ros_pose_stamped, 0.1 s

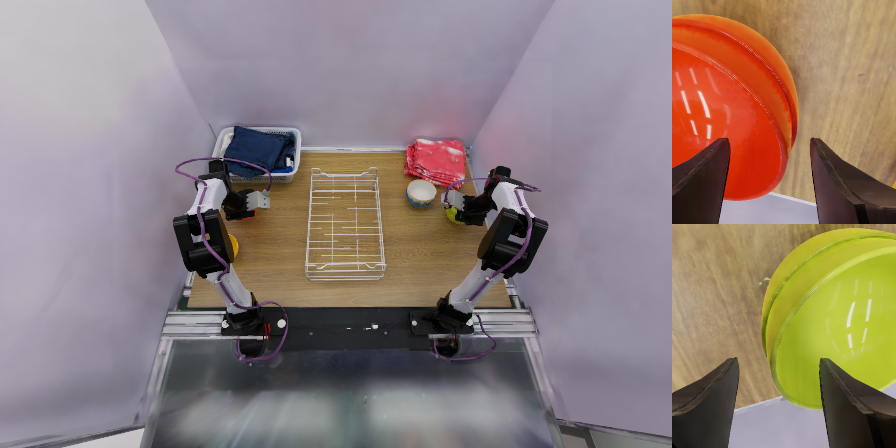R 360 -446 81, 25 19 -95, 96 -16 22, 46. L 383 387 82, 25 -21 -95, -97 -10 -23, 45. Camera -165 49 952, 49 -1 -87, -1 -100 1
right_pose: {position: {x: 0.3597, y: -0.4464, z: 0.0805}, orientation: {x: 0.743, y: 0.649, z: 0.160, w: 0.009}}
right_gripper: {position: 0.0455}
left_pose: {position: {x: 0.3827, y: 0.3869, z: 0.0815}, orientation: {x: -0.724, y: 0.670, z: -0.165, w: 0.008}}
left_gripper: {position: 0.0453}

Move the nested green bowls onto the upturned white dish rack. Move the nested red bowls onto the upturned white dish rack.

right_pose: {position: {x: 0.3590, y: -0.4438, z: 0.0580}, orientation: {x: 0.745, y: 0.649, z: 0.156, w: 0.001}}
right_gripper: {position: 0.0447}
left_pose: {position: {x: 0.3779, y: 0.3841, z: 0.0657}, orientation: {x: -0.727, y: 0.669, z: -0.158, w: -0.001}}
left_gripper: {position: 0.0452}
